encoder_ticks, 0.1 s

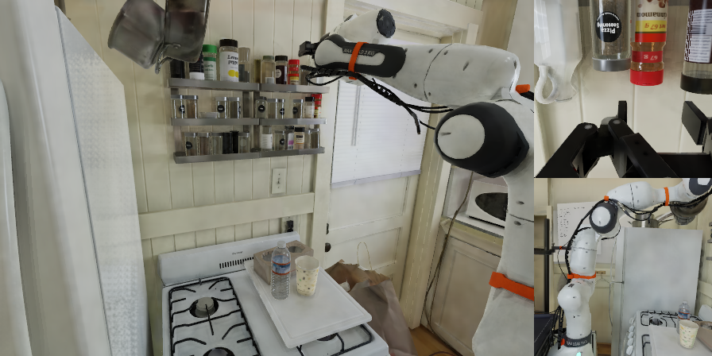R joints -13 6 -5 -72 11 166 -11, 708 -220 883, 97 -25 -1, 25 97 1, 54. Camera 28 553 659, 74 -64 -23, -65 -76 1
1899,2115,1995,1232,2174,3938,1928,54

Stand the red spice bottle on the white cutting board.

1897,2139,1995,1263,2179,3937,1919,54
